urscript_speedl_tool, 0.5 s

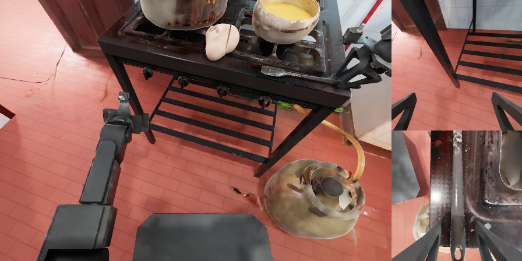R 406 343 371, -33 94 8, 27 1 96, 45. L -240 525 384, -8 55 83, 98 18 -2, 99. Base. Camera 360, 0 86 51, 100 0 0

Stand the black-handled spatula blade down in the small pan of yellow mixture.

speedl(in_tool([-0.003, 0.000, 0.010, 0.00, 0.00, 0.00]), a=5) # right
rq_move(138) # right
speedl(in_tool([0.000, 0.000, 0.000, 0.00, 0.00, 0.00]), a=5) # left
rq_move(3) # left
set_base([0.000, 0.000, 0.000])
